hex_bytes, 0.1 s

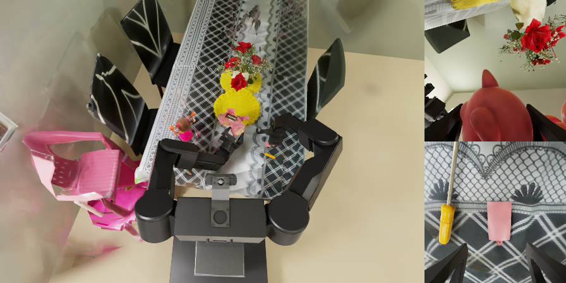R 307 1231 650, 0 100 -2, 16 2 99, 61. L 107 1145 680, 51 -7 86, -81 -36 46, 66. Camera 1281, -2 88 47, 100 2 0

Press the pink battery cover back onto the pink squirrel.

80080080080080080061F800800800800800800BF9
